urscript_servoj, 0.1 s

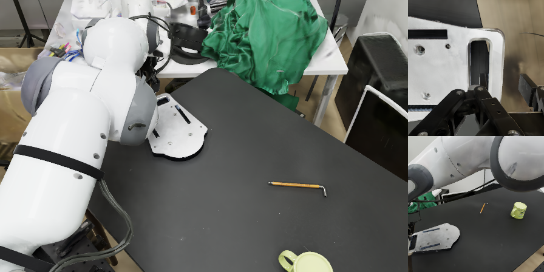R joints 29 66 20 -56 -22 120 63, 592 505 58, -1 0 -100, 24 97 0, 44. Camera 94 -258 876, 45 46 -76, 71 -70 0
servoj([0.5112, 1.1580, 0.3504, -0.9804, -0.3767, 2.0977, 1.0948])
rq_move(128)

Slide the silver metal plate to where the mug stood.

servoj([0.5098, 1.1563, 0.3502, -0.9870, -0.3778, 2.1057, 1.0968])
rq_move(129)
